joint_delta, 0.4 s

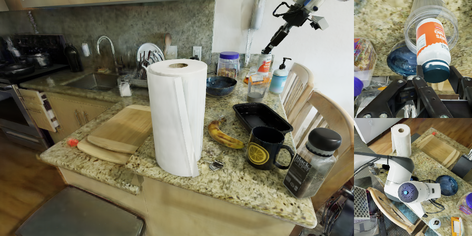R joints 20 5 -44 -104 31 124 -66, 640 -183 243, 43 21 -88, -48 88 -2, 39. Camera 248 589 388, 69 -50 -52, -60 -80 -3

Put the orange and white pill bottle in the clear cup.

R491529510460565548453484
